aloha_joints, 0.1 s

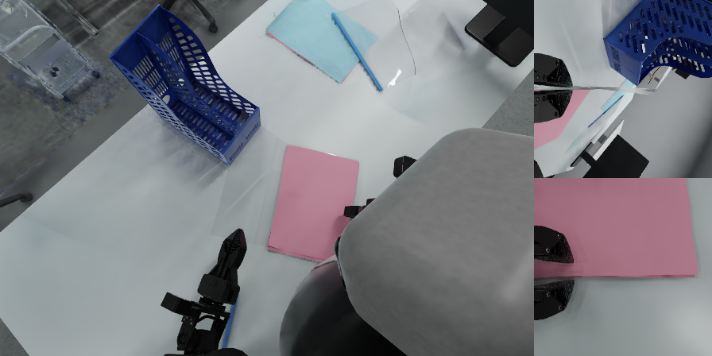R joints 49 -22 2 -140 -95 35 -62, 138 -139 17, 19 25 -95, -57 -76 -31, 21. L joints 44 60 -34 -109 59 -43 -20, 213 163 103, 73 -67 -14, -49 -65 58, 1. Camera 158 112 860, 20 -9 -98, -41 -91 0
[0.773, 1.054, -0.594, -1.895, 1.038, -0.750, -0.344, 0.01, 0.856, -0.376, 0.035, -2.437, -1.666, 0.613, -1.078, 0.23]

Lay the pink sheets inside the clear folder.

[0.773, 1.054, -0.594, -1.895, 1.038, -0.750, -0.344, 0.00, 0.850, -0.373, 0.038, -2.433, -1.664, 0.612, -1.081, 0.23]
